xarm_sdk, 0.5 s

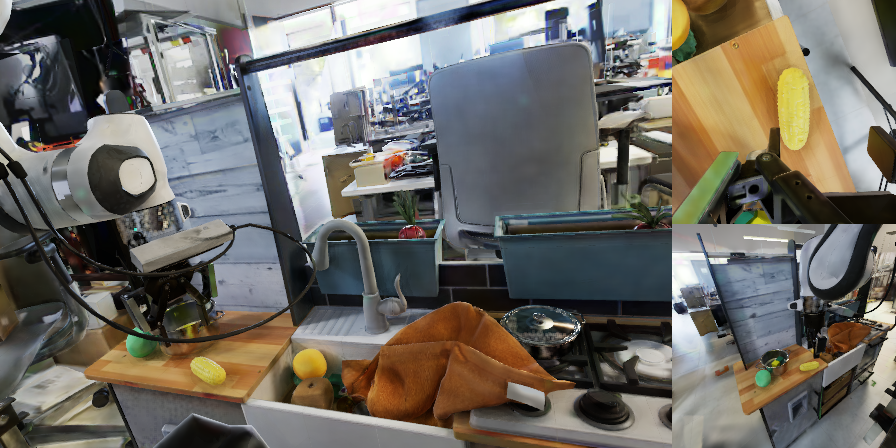R 590 139 108, -2 0 -100, -93 36 2, 66. Camera 178 -372 424, 85 42 -30, 38 -90 -19
arm.set_servo_cartesian([589.7, 139.1, 107.9, 178.8, -0.3, -111.2])
arm.set_gripper_position(634)

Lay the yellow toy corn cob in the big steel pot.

arm.set_servo_cartesian([596.5, 140.5, 102.0, 180.1, 0.1, -108.9])
arm.set_gripper_position(636)
